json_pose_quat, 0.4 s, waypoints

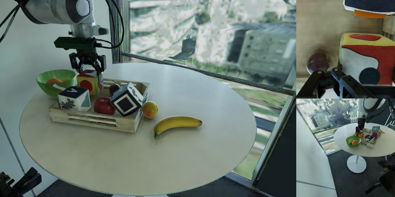R 614 171 86, 0 -1 -100, -40 91 -1, 71. Camera 166 -416 398, 72 48 -50, 57 -82 3
{"arm": {"position": [0.614, 0.171, 0.086], "rotation": [0.000, -0.206, 0.978, -0.007], "gripper": 0.071}}

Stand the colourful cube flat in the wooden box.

{"arm": {"position": [0.605, 0.162, 0.074], "rotation": [0.000, -0.212, 0.977, 0.000], "gripper": 0.031}}
